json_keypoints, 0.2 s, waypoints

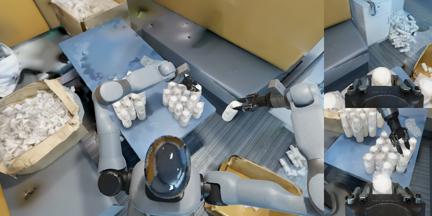R 393 -323 340, 24 55 -80, 91 -41 0, 40. L 599 -172 166, 16 -69 -71, -98 -22 0, 40. Camera -92 12 1170, 47 3 -88, 8 -100 1
{"right": {"points": [363.7, -389.4, 435.9, 365.9, -310.8, 340.5, 420.3, -335.0, 340.4]}, "left": {"points": [580.4, -89.4, 251.3, 569.8, -178.9, 166.4, 628.7, -165.5, 166.4]}}

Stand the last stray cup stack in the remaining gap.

{"right": {"points": [363.6, -389.3, 435.9, 372.8, -313.8, 340.5, 413.3, -331.8, 340.4]}, "left": {"points": [581.1, -87.1, 251.4, 577.9, -174.9, 166.5, 622.0, -164.8, 166.5]}}
